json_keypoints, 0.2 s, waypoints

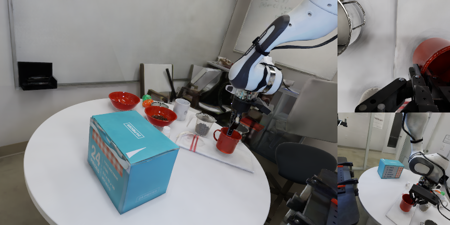R 525 -301 85, -1 4 -100, -50 87 4, 5. Camera 247 500 464, 57 -72 -41, -69 -68 23
{"arm": {"points": [526.1, -305.7, 205.3, 531.0, -311.7, 84.9, 518.4, -289.8, 85.9]}}

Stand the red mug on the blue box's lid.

{"arm": {"points": [517.8, -302.0, 255.5, 518.9, -305.0, 135.1, 508.8, -287.8, 136.2]}}
